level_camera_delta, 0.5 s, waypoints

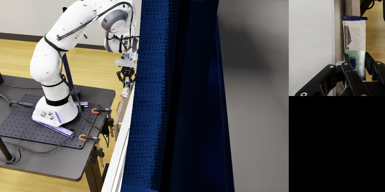R -107 1030 1211, -8 92 -39, -99 -2 16, 30. Camera 1223, 0 68 74, 100 0 0

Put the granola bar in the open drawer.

R503521505503499498470
